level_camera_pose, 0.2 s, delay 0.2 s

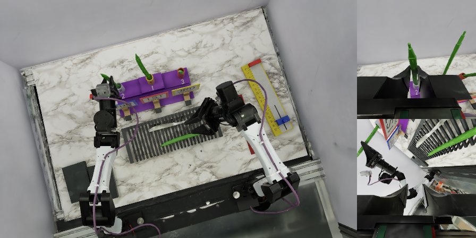R 48 1086 98, -73 68 -7, 57 54 -62, 44. L -267 1111 279, -10 1 99, 99 -7 10, 17. Camera 1342, 0 99 11, 100 0 0
R512772275427568493557554438044 L433778320490501599599493510017

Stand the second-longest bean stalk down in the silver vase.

L434778320491501600599495509000
